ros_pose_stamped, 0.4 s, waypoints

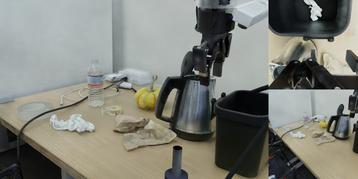R 513 -304 220, 17 6 -98, -98 -1 -17, 58. Camera -87 -608 384, 70 65 -29, 68 -73 0
pose: {position: {x: 0.5128, y: -0.3043, z: 0.2202}, orientation: {x: -0.711, y: 0.697, z: -0.040, w: 0.082}}
gripper: {position: 0.0580}

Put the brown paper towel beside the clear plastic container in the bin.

pose: {position: {x: 0.4639, y: -0.2234, z: 0.1865}, orientation: {x: -0.693, y: 0.700, z: -0.079, w: 0.150}}
gripper: {position: 0.0534}
